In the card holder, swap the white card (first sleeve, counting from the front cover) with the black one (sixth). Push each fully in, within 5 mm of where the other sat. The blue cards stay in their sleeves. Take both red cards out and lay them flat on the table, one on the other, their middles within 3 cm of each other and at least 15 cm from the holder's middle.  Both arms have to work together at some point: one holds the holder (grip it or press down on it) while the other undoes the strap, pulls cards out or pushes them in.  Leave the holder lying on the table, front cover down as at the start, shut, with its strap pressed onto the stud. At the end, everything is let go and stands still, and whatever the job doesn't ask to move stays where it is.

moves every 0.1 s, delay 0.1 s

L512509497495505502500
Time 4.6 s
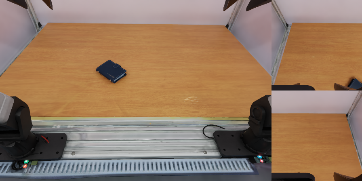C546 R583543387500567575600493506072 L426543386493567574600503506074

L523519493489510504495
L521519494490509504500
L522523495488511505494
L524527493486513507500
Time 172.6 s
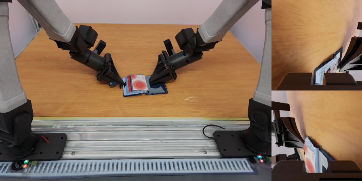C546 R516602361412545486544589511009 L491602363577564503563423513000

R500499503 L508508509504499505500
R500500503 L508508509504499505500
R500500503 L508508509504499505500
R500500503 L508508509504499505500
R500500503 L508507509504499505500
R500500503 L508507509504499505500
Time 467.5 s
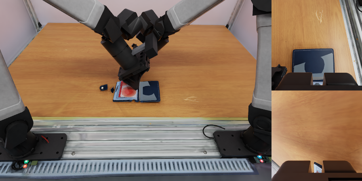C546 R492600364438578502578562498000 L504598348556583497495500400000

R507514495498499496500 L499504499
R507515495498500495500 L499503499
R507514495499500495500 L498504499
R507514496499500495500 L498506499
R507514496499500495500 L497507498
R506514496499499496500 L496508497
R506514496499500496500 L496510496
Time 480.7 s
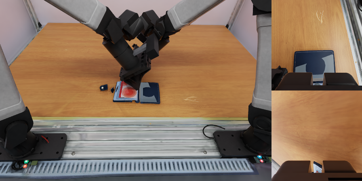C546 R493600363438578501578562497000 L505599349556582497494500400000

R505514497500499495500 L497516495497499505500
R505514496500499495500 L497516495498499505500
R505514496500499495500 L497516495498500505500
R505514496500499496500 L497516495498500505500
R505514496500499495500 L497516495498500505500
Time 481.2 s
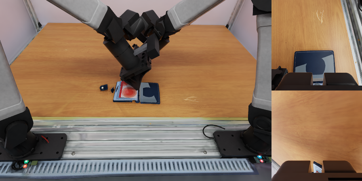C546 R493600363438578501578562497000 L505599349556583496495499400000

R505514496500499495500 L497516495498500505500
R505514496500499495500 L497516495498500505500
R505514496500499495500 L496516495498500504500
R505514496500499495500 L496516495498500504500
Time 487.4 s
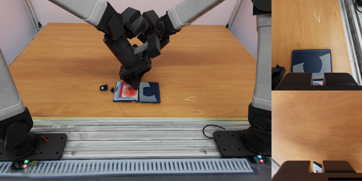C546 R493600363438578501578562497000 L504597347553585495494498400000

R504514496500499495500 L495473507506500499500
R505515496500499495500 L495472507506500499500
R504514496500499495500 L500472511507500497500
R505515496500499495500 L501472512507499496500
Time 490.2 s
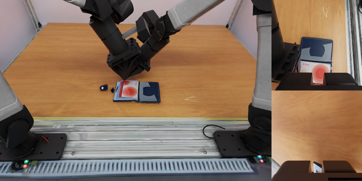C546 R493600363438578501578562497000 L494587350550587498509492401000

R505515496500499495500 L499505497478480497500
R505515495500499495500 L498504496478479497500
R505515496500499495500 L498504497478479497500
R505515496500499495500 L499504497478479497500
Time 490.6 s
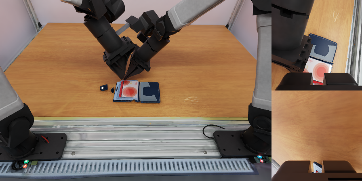C546 R493600363438578501578562497000 L492587352554584495529477407000

R505515496500499495500 L498505497477480497500
R505515495500499495500 L498505497477480497500
R505515495500499495500 L499504497478479496500
R505515496500499495500 L499504497478479496500
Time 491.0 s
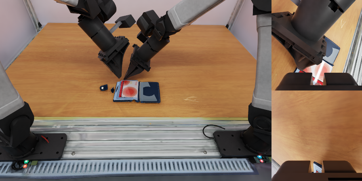C546 R493600363438578501578562497000 L489587354558582493546461420000

R505515496500499495500 L498505496477479496500
R505515495500499495500 L496508494476480497500
R505515496500499495500 L496510493475480497500
R505515495500499495500 L496511492475480497500
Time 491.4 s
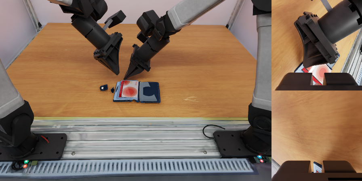C546 R493600363438578501578562497000 L488586357563578494559448438000

R505515496500499495500 L496510492475479497500
R505515495500499495500 L496510493475479497500
R505515495500499495500 L496509493475479497500
R505515496500499495500 L496509493475479496500
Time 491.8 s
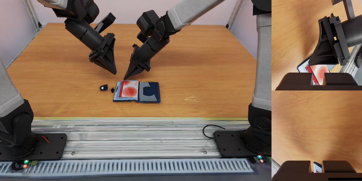C546 R493600363438578501578562497000 L485587359567574496568437461000

R505515495500499495500 L496509493475480496500
R505515496500499495500 L496508494474480496500
R505515495500499495500 L503515492479486496500
R505515496500499495500 L510521491484491496500
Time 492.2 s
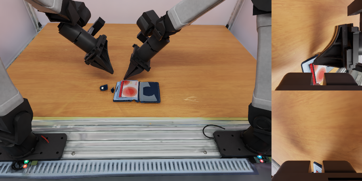C546 R493600363438578501578562497000 L482588361570571498570430486000

R505515495500499495500 L510519487487496497500
R505515495500499495500 L510519485488498498500
R505515496500499495500 L511518487490499498500
R505515496500499495500 L512520486490500498500
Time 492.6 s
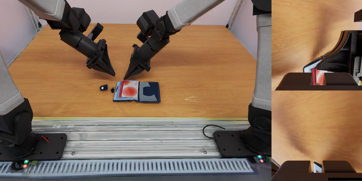C546 R493600363438578501578562497000 L484591362572569499569428493000

R505515495500499495500 L509517484490500498500
R505515496500499495500 L507516485490500499500
R505515496500499495500 L505516486491500499500
R505515495500499495500 L505516486492501499500
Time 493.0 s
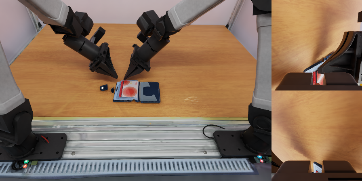C546 R493600363438578501578562497000 L486594362573568499568427494000

R505515495500499495500 L504517485491501500500
R505515496500499495500 L505517485491501500500
R505515496500499495500 L505517486492501500500
R505515496500499495500 L504515486492501500500
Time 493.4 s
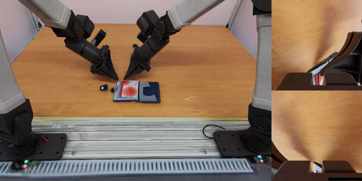C546 R493600363438578501578562497000 L486597362574568499568427494000

R505515495500499495500 L503512486492501500500
R505515495500499495500 L503511486492500500500
R505515496500499495500 L503510486492500500500
R505515495500499495500 L503510486492501500500
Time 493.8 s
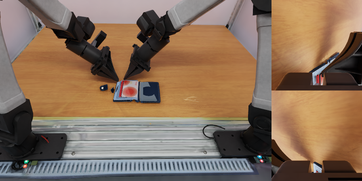C546 R493600363438578501578562497000 L486598362574568499568427494000

R505515495500499495500 L503509486493501500500
R505515496500499495500 L503508488494501500500
R505515496500499495500 L502504493496500499500
R505515495500499495500 L501501498
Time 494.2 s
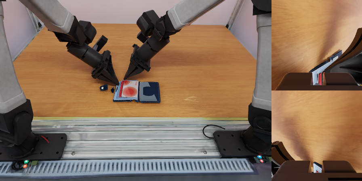C546 R493600363438578501578562497000 L487600359573568494568427498000

R505515495500499495500
R505515495500499495500
R505515496500499495500
R505515495500499495500
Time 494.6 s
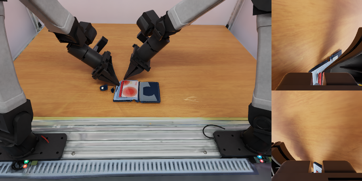C546 R493600363438578501578562497000 L487600359574567493567426499000

R505515496500499495500 L497501500
R505515495500499495500 L494502500
R505515495500499495500 L495504500
R505515496500499495500 L496505501
R505515496500499495500 L496506502
R505515495500499495500 L497506503
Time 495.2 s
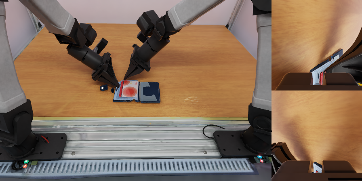C546 R493600363438578501578562497000 L487601358574567492567426500000

R505515495500499495500 L498507504
R505515495500499495500 L499509505
R505515495500499495500 L499511505502500502500
R505515496500499495500 L499513507503500503500
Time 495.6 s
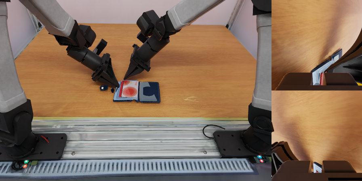C546 R493600363438578501578562497000 L487601358576564492565424502000

R505515496500499495500 L498513508504500504500
R505515495500499495500 L498513507504500505500
R505515495500499495500 L498512507505500506500
R505515496500499495500 L498513507505500506500
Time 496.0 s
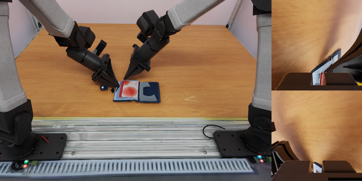C546 R493600363438578501578562497000 L487601358577563491563422503000

R505515496500499495500 L498513508505500506500
R505514496500499495500 L498513507505500506500
R505514496500499495500 L498513508505500506500
R505514496500499495500 L498513507505500506500
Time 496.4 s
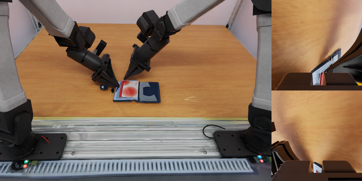C546 R493600363438578501578562497000 L487601358578563491563422503000

R504514496500499495500 L498513507505500506500
R504514496500499495500 L498513507505500507500
R504514496500499495500 L498513507505500507500
R504514496500499495500 L498512508505500506500
R504514497500499495500 L498512507504500506500
R504514497500499495500 L498512507504500506500
R504514497501499495500 L498513507505500507500
R504514496501499495500 L498513507505500507500
R504514496500499495500 L498513506505500506500
R504514496500499495500 L497512505504500506500
R504514496500499495500 L497512503504500506500
R504514496500499495500 L496513502504500507500
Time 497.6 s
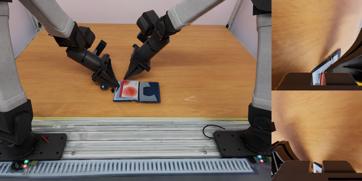C546 R493600363438578501578562497000 L487601358578562491563422502000

R503511497501499496500 L496513502505500507500
R503508498502499497500 L496512502504500507500
R503505498502499497500 L496512502504500507500
R503502498502499497500 L496512502504500507500
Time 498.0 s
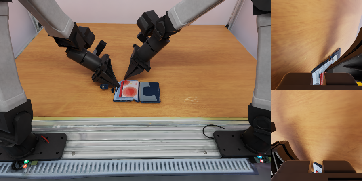C546 R493600363438578501578562497000 L487601358578562491562422502000

R502499499503499498500 L496512502504500507500
R501496500504499499500 L496512502504500507500
R500492501505499499500 L497512502504500507500
R500489501505500500500 L496512502504500507500
R499484503505500501500 L496512502504500508500
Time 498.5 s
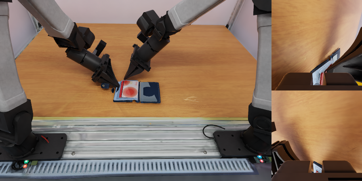C546 R493600363438578501578562497000 L487601358579561492562421502000

R498481503505500502500 L496512502503500508500
R496477505506500504500 L496512502504500508500
R494473506507499505500 L496512502504500508500
R498473503505498498514 L496512502504500508500
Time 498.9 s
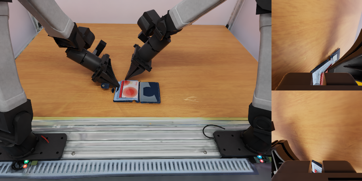C546 R494600363439579502579561497000 L487601358579561492562421502000

R502473499504497491510 L496512502504500508500
R502471501505496487519 L496512502504500508500
R501473503507495486507 L496512502504500508500
R497472507508494487517 L496512502504500508500
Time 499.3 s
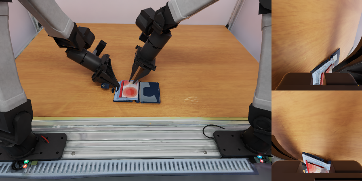C546 R501598357455589494589545494017 L487601358579561492562421502000

R494473511509495489510 L496512502503500508500
R489478514509496495506 L496512502503500508500
R486486513508497495507 L496512502503500508500
R483490512506498492508 L496512502503500508500
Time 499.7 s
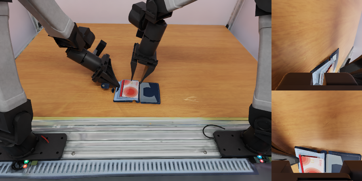C546 R504595355471596493596529499031 L487601358579561492562421502000

R480491511506498491515 L496512502503500508500
R478491512507499492509 L496512502503500508500
R479488513508500496505 L496512502503500508500
R479489513507501496508 L496512502503500508500
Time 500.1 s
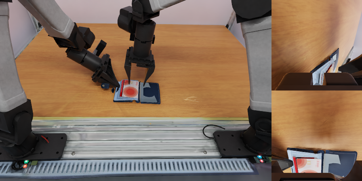C546 R504597354490599491599510503049 L487601358579561492562421501000

R479490512506502494508 L496512502503500508500
R478490512506502497506 L496512502503500508500
R478489512507502502500 L496512502503500508500
R480486512506502505500 L496512502503500508500
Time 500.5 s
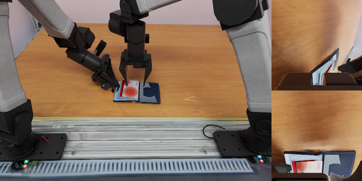C546 R503598354503600492600497504056 L487601358579561492562421501000

R480486512505502506500 L496512502503500508500
R480486511505501507500 L496512502503500508500
R480486510505501507500 L496512502503500508500
R484488507503501506500 L496512502503500508500
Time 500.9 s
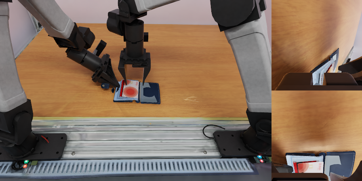C546 R502597355503600494600497503056 L487601358579561492562421501000

R488491504502501505500 L496512502503500508500
R493495502501500503500 L496512502503500508500
R496497501 L496512503503500508500
R497497501 L496512503503500508500
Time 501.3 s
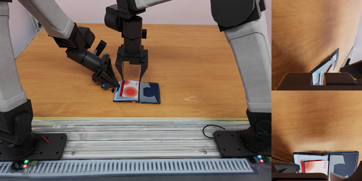C546 R500595357500600497600500502056 L487601358579561492562421501000

R498498500 L496512502503500508500
R498498500 L496512502503500508500
R499498500 L496512503503500508500
L496512502503500508500
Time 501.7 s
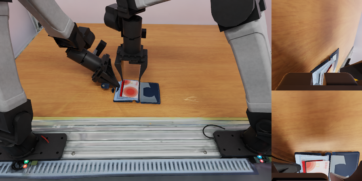C546 R499595357500600497600500502056 L487601358579561492562421501000

L496512503503500508500
L496512502503500508500
L496512502503500508500
L496512502503500508500
R499501499 L496512502503500508500
R498504498 L496512502503500508500
R499505497 L496512502503500508500
R500507494 L496512502503500508500
R501509493 L496512502503500508500
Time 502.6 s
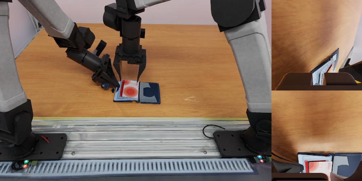C546 R497595357498600498600503503056 L487601358579561492562421501000

R503510493498501497500 L496512502503500508500
R505510493498501496500 L496512502503500508500
R506510494498501496500 L496512503503500508500
R507510495498501496500 L496512502503500508500
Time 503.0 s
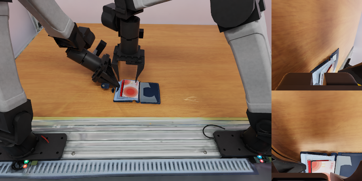C546 R496595357497600499600504504056 L487601358579561492562421501000

R507510495498501496500 L496512502503500508500
R508510495498501496500 L496512502503500508500
R508510495498501496500 L496512502503500508500
R507509496498501497500 L496512503503500508500
R504506498 L496512502503500508500
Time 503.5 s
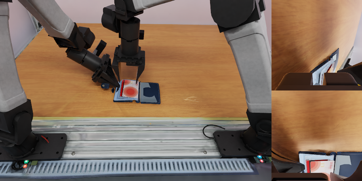C546 R497596356498600498600502503056 L487601358579561492562421501000

R503504499 L496512502503500508500
R502503500 L496512502503500508500
R502503500 L496512502503500508500
R501502500 L496512502503500508500
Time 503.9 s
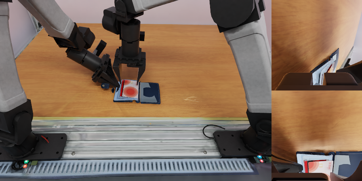C546 R498597355499600497600501502056 L487601358579561492562421501000

L496512502503500508500
L496512502503500508500
L496512502503500508500
R500502500 L496512502503500508500
R500503500499500499500 L496512503503500508500
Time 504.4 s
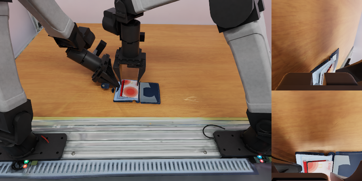C546 R498597355499600497600501502056 L487601358579561492562421501000

R501504500 L496512502503500508500
R501504500 L496512502503500508500
R500502500500500499500 L496512503503500508500
R501503500 L496512502503500508500
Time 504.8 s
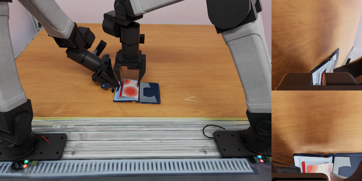C546 R498599355501600496600500502056 L487601358579561492562421501000

R501504500499500499500 L496512502503500507500
R501505499 L496512503503500507500
R501505500 L496512502503500508500
R501504500 L496512502503500508500
R501504500 L496512502503500508500
R501504500 L496512502503500508500
R501504500 L496512503503500507500
R501504500 L496512503503500507500
R501504500 L496512502503500508500
R501504500 L496511502503500508500
R501503500 L496512502503500507500
R500503499 L496512502503500507500
R500503499 L496512502503500508500
R500503500 L496512502503500508500
R501503500 L496511502503500507500
R501503500 L496511502503500507500
R500503500 L496511502503500507500
R500503499 L496511502503500507500
R500503499 L496511502503500507500
R501503500 L496512502503500507500
R501503500 L496511502503500507500
R501503500499500499495 L496511502503500507500
R501503499499500499495 L496511502503500507500
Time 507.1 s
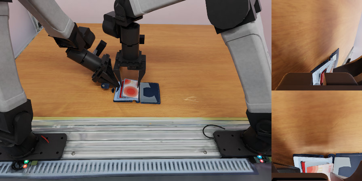C546 R498599355501600496600499502056 L487601358579561492562421501000

R500503499 L496512502503500507500
R500503500 L496511502503500507500
R500503500 L496511502503500507500
R500503500 L496511502503500507500
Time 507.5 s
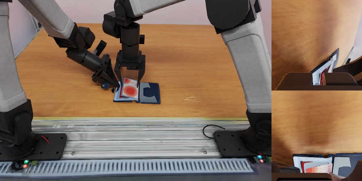C546 R498599355501600495600499502051 L487601358578561492562421501000

R500503500 L496511502503500507500
R500503500 L496511502503500507500
R500503500 L496511502503500507500
R500503500 L496511502503500507500
R500503500 L496511502503500507500
R500503500500500499495 L496511502503500507500
R500503500500500499495 L496511502503500507500
R500503500500500499495 L496511502503500507500
R500503500 L496511502503500507500
R500503500 L496511502503500507500
